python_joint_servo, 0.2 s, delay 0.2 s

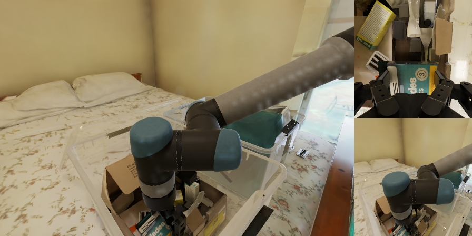R joints -134 -47 75 -116 -97 132, 433 596 126, 7 -10 -99, -100 -7 -6, 70. Camera 187 765 561, 68 -60 -42, -67 -74 -1
arm.servo_j([-2.341, -0.821, 1.301, -2.019, -1.691, 2.307])
arm.gripper.move(0.070)

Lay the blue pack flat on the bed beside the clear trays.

arm.servo_j([-2.326, -0.957, 1.293, -1.892, -1.706, 2.323])
arm.gripper.move(0.069)
